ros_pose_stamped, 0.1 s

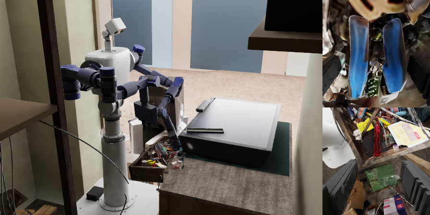R 337 -214 106, 5 8 -100, 88 -47 0, 38. L 414 115 -143, 25 30 -92, -48 87 15, 60. Camera 953 -1676 813, -32 88 -34, 94 34 0
right_pose: {position: {x: 0.3372, y: -0.2140, z: 0.1062}, orientation: {x: -0.857, y: -0.513, z: -0.041, w: 0.022}}
right_gripper: {position: 0.0377}
left_pose: {position: {x: 0.4138, y: 0.1147, z: -0.1431}, orientation: {x: -0.230, y: 0.953, z: 0.118, w: 0.158}}
left_gripper: {position: 0.0595}

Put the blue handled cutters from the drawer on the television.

right_gripper: {position: 0.0362}
left_pose: {position: {x: 0.4147, y: 0.1147, z: -0.1457}, orientation: {x: -0.232, y: 0.953, z: 0.120, w: 0.155}}
left_gripper: {position: 0.0602}
